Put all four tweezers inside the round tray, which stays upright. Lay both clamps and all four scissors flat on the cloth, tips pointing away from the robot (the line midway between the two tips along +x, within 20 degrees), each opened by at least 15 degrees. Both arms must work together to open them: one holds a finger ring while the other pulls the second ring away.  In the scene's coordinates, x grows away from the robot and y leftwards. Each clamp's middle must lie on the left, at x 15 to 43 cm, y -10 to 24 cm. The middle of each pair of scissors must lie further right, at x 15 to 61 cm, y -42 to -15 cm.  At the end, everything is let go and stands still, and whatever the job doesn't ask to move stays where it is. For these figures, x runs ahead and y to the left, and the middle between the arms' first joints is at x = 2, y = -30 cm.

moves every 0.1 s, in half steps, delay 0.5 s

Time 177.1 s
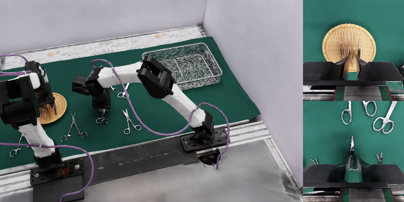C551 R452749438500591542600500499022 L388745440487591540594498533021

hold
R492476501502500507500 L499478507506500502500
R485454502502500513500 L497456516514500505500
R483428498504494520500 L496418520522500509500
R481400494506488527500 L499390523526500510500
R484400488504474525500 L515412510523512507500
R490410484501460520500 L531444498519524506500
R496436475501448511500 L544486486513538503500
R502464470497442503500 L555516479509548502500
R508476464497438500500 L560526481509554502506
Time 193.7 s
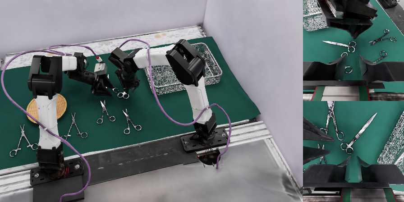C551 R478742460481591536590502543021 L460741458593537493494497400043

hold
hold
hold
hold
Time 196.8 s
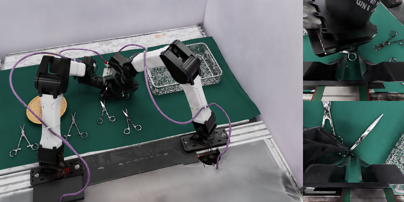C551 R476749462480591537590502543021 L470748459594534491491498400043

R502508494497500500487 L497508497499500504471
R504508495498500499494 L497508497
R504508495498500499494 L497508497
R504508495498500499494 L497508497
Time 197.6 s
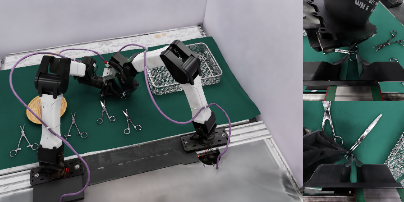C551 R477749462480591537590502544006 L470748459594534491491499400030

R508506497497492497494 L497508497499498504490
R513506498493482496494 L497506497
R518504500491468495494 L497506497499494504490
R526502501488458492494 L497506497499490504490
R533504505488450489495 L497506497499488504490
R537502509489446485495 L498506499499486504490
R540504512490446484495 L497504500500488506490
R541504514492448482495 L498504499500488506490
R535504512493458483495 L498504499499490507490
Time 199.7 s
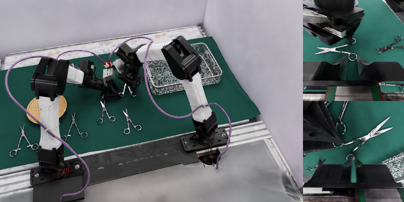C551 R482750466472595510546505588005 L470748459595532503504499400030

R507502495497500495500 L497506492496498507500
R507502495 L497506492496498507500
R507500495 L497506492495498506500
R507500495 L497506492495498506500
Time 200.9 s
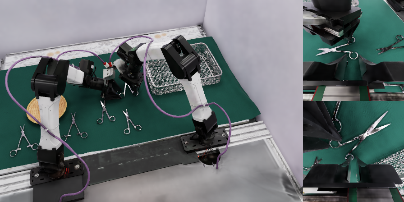C551 R484750468475596510546503589014 L470748460594533504504500400043

R484426510514500515500 L498504493496498507500
R480398514517500520500 L497506492496498507500
R472370520521500524500 L498506493496498507500
R480350520522500527500 L498492499500498506500
R492344515520500526500 L499480504506498505500
R510352504516498522500 L501468508510498506500
R535376496514502526500 L503444518519498503500
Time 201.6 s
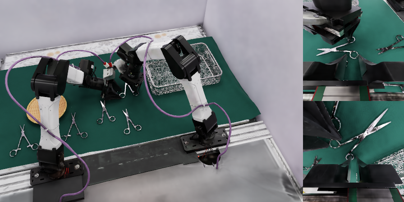C551 R485750467477597510546502589014 L470748460594533504504500400043

R551398494515506532500 L503420527528498498500
R563416492516510536500 L505398534536500492500
R565432490517508539500 L494382524534500492500
R551438497520506541500 L485376514529500491500
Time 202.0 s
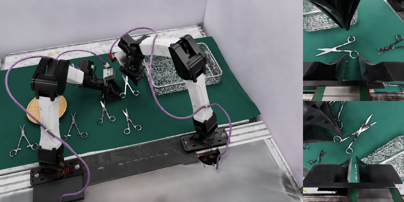C551 R486737469473595515547500588014 L470748460594533504504500400043

R545444500521504543500 L475378502522500493500
R520450504521500537500 L477402496515500495500
R522450506524498537500 L467424489508490497500
R526448507524496537500 L459440486505480497500
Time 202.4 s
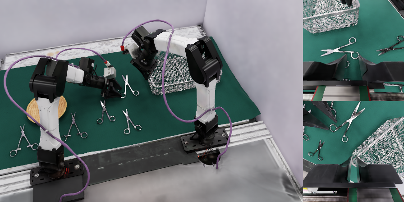C551 R500727468470593520553499585014 L470745461593535507506505400043

R536452502524498537500 L456446483503474497500
R526448507523498534500 L441434488505466497500
R505450507525494530500 L430424495508460497500
R486458507520490526500 L433428497511464496500
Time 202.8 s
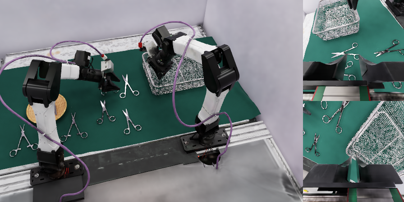C551 R513724466464590525560502580014 L469733461594534510506512401043

R478464507518488521500 L427428495511462496500
R474466509517488520500 L426432493508462497500
R472466510518490519500 L433442492507466495500
R471466509517490517500 L428438488507464495500
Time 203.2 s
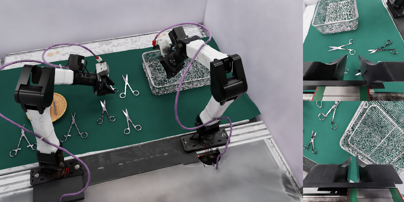C551 R524722465458585531565504576014 L462732455591536519518506402043

R471466509517492517500 L427440483504462495500
R471464509517492517500 L434446482504466495500
R474468509515492516500 L428446479504464495500
R479476508511494512500 L426452475500464494500
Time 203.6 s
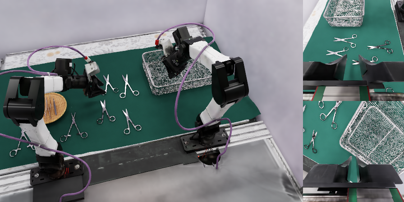C551 R525721465456584532564504577014 L452726451586537535535505407043

R488490508506498508500 L433460473497468495500
R495500503 L432458472498466493500
L437462471498466493500
L441468470498468493500
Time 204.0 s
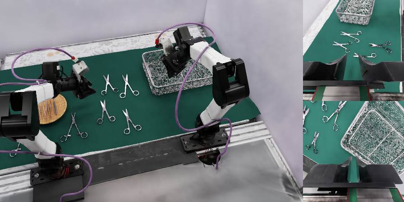C551 R524719465452581534562504578014 L442721447579537549552505414043

L447472475500470494500
L455478479500476494500
L462486483500478494500
L469486486501484496500
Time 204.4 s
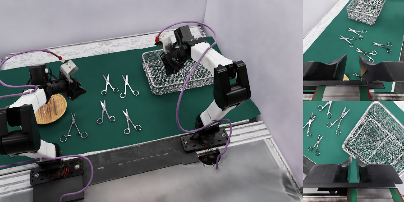C551 R521717466448577536560504580014 L431717443570537562566502425043

L478490491503490497500
L484490497507494498500
L489494498507496498500
L490494499508498499500
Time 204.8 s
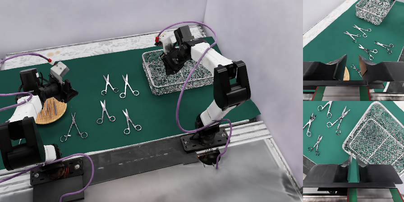C551 R521717466448577536560504580014 L424716439561537570576499435043

L489488504513498501500
L488484508514500502500
L489478509514500502500
L491472513516502503500
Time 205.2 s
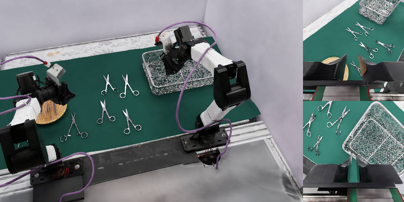C551 R521717466448577536560504580014 L421718437557539572579496439043

L492470512517502502500
L494470513517502502500
L494470513517502502500
L495470512516502503500
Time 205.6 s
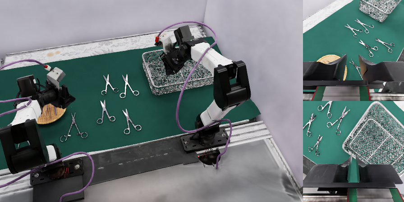C551 R521717466448577536560504580014 L420721436557540572580493441043

L496472510514502502500
L499476507510504501500
L500480506508504499500
L500486503
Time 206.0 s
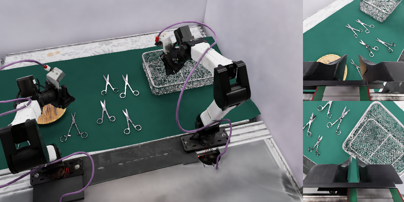C551 R521717466448577536560504580014 L420721436556540573581494441043

L500490503
L500492503
L497494503
L497494503
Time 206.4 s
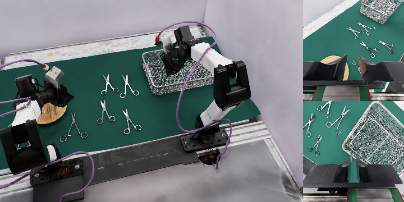C551 R522717466448577536561504579014 L419719437556537574580496441043

L497494503
L497494503
L499496502
hold
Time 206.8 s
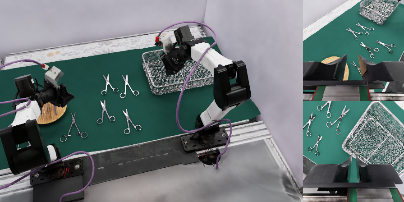C551 R522717466448577536561504579014 L420718437557536574580497440043

hold
hold
R500500500500500500540 L500502500499498502540
R500498500500500500540 L500502500499498502540
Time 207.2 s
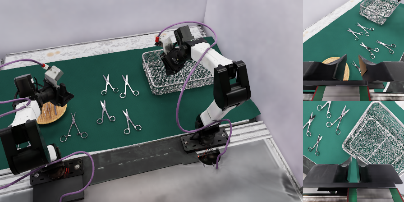C551 R522717466448577536561504579014 L419717437557535574580498439043

R499498502500498500540 L500502500499498502531
R499498502500498500532
R499498502501500498528
R499498502501498498514 L497504500
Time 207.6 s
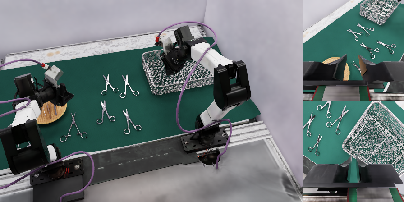C551 R522717466448577536561504579019 L419717437557535574580498439048

L498504499
hold
R500498503
R499498504
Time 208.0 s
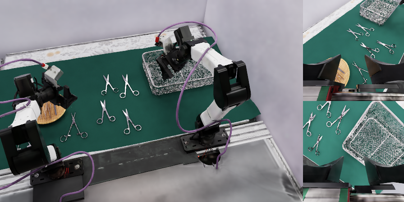C551 R522717466448578536561504579077 L419717437557535574580499440085

R499498504
R499498504
R499498504
R499498504
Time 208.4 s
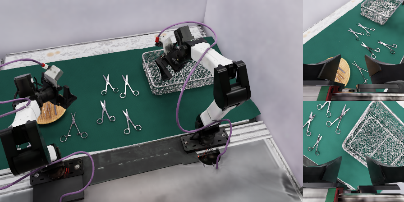C551 R522717466448578536561504579084 L419717438556535575580499440085

hold
hold
hold
hold
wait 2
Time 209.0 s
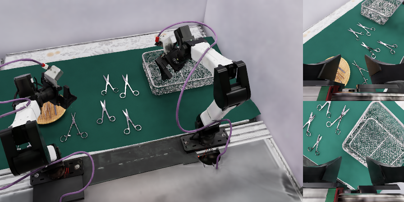C551 R522717466448578536561503579084 L419717437556536575580499441085

hold
hold
hold
hold
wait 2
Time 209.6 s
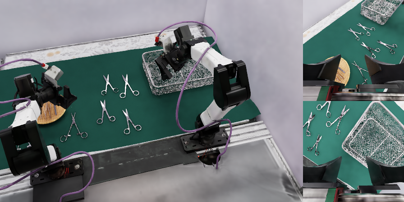C551 R522717466448578536560503580084 L419717437556536575580499440085

hold
hold
hold
hold
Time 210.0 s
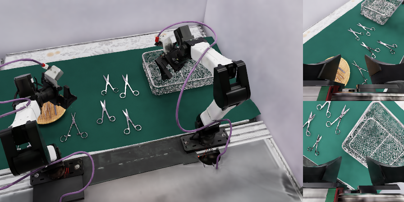C551 R522717466449578536560503580084 L419717437556536575580499440085

done
